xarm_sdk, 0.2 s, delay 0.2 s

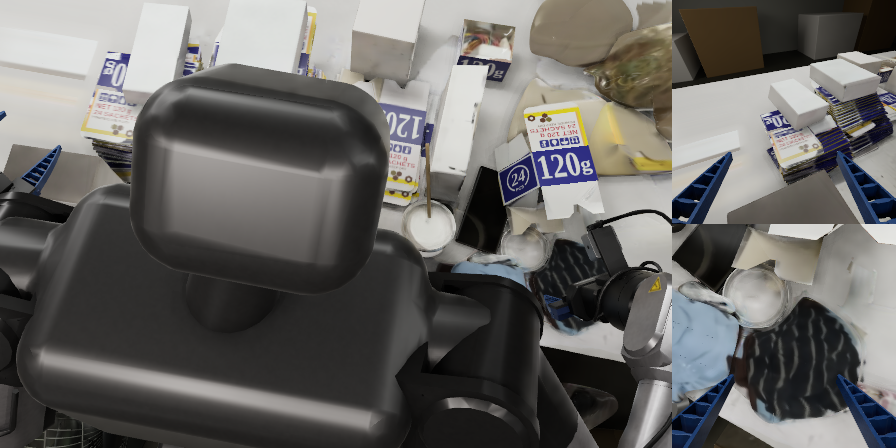R 197 -455 56, 29 16 -94, 47 -88 0, 101. L 236 422 223, 90 -35 -28, -36 -93 -1, 101. Camera -73 -101 1063, 29 5 -95, 18 -98 0
right.set_servo_cartesian([196.8, -455.5, 55.6, -179.9, -19.6, 28.3])
right.set_gripper_position(850)
left.set_servo_cartesian([236.4, 421.8, 223.0, -178.2, -73.9, -23.0])
left.set_gripper_position(850)

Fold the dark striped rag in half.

right.set_servo_cartesian([179.3, -428.8, 36.9, -180.2, -19.8, 28.5])
right.set_gripper_position(234)
